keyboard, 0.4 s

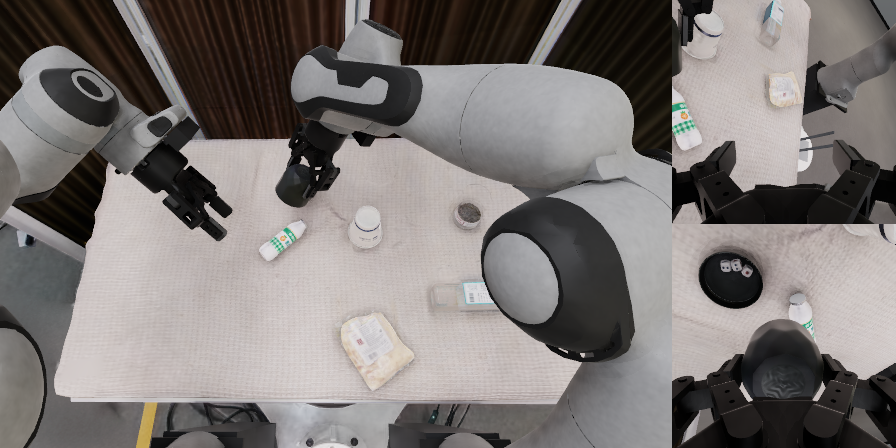R -68 730 427, -43 84 -32, 48 -9 -87, 67. L -184 628 285, 64 63 -44, 13 -65 -75, 85. Camera 879, 1 91 41, 100 -1 0

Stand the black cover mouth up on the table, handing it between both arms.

R> d7 r16 s27 k8 q4 j13 x40 L> d17 f18 w18 k11 q6 l10
